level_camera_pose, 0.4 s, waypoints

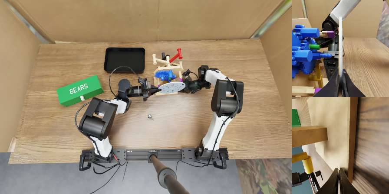R 183 870 347, -81 58 -4, 58 81 4, 0. L 61 730 296, 100 0 10, 10 0 -100, 4. Camera 893, -1 94 33, 100 1 0
R546717337419558496558581504000 L515682324600500510510500400004

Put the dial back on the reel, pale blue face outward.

R546724333424564490564577502000 L514682327600501510510501400000
